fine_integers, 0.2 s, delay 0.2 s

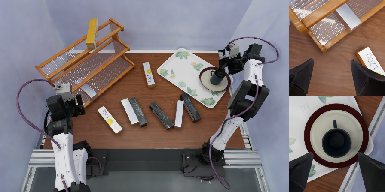R 472 -461 149, 61 27 -74, 40 -92 0, 86. L 222 364 173, 81 15 -57, 18 -98 0, 69. Camera -168 16 966, 49 -1 -87, 0 -100 1
47230,-46061,14914,-27412,-5741,-10556,8640,22179,36391,17343,-27019,-2476,-14058,6904

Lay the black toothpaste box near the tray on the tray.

40701,-38509,20726,-26941,-5385,-11540,8640,22173,36394,17329,-27022,-2485,-14052,7006
